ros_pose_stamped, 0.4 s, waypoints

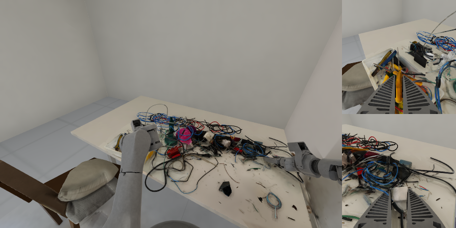R 435 -532 18, 76 9 -64, 12 -99 0, 41. L 479 227 99, 66 39 -64, 50 -87 -2, 16. Base. Camera -118 24 617, 87 0 -49, 0 -100 0
right_pose: {position: {x: 0.4348, y: -0.5316, z: 0.0182}, orientation: {x: -0.904, y: -0.053, z: -0.424, w: 0.025}}
right_gripper: {position: 0.0407}
left_pose: {position: {x: 0.4791, y: 0.2270, z: 0.0988}, orientation: {x: -0.877, y: -0.228, z: -0.406, w: 0.116}}
left_gripper: {position: 0.0162}
base: {forward: 0.0000, left: 0.0000, turn_left: 0.000}

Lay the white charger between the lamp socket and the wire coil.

right_pose: {position: {x: 0.4357, y: -0.5360, z: 0.0177}, orientation: {x: -0.905, y: -0.051, z: -0.422, w: 0.028}}
right_gripper: {position: 0.0000}
left_pose: {position: {x: 0.4813, y: 0.2211, z: 0.0962}, orientation: {x: -0.875, y: -0.239, z: -0.405, w: 0.111}}
left_gripper: {position: 0.0000}
base: {forward: -0.0002, left: 0.0001, turn_left: 0.000}
